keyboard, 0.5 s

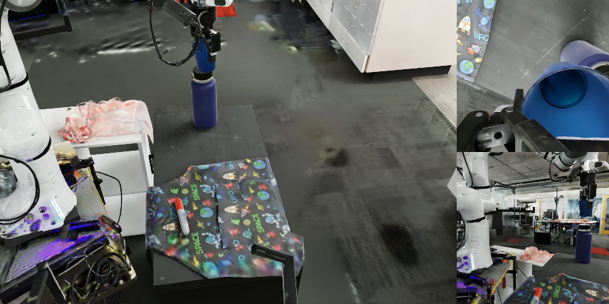R -74 621 1163, 0 100 0, -53 0 85, 74. Camera 952, 0 66 75, 100 1 0

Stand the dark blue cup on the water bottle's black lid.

> a13 r1 w41 x38
